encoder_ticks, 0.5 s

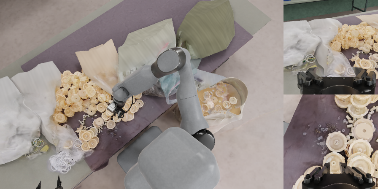R joints -127 -68 69 102 65 -15 -31, 386 2 37, -10 33 -94, 96 29 0, 22. L joints 136 -51 -111 -123 -56 31 47, 303 449 243, 78 -30 -56, -37 -93 -2, 88. Camera 121 6 1201, 23 -19 -95, -64 -77 0
598,1271,2834,3212,2792,1879,1697,22,3592,1470,783,648,1407,2400,2586,88

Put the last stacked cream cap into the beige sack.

568,1260,2828,3197,2781,1888,1715,23,3592,1470,783,648,1407,2400,2586,88
